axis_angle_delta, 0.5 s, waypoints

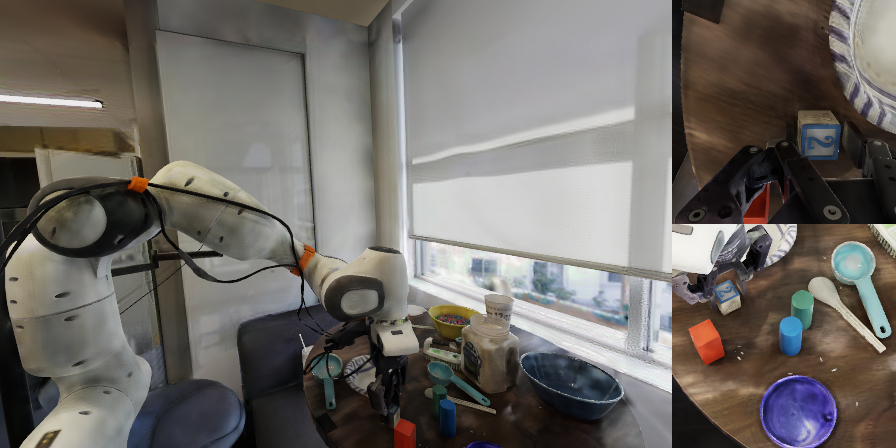R 500 -96 24, 0 0 -100, 90 44 0, 44. Camera 183 -532 471, 44 90 -9, 90 -44 -5

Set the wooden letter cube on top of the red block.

position: 0.1 -0.4 -0.3; rotation: -0.27 0.22 0.94 0.7; gripper: 4.4
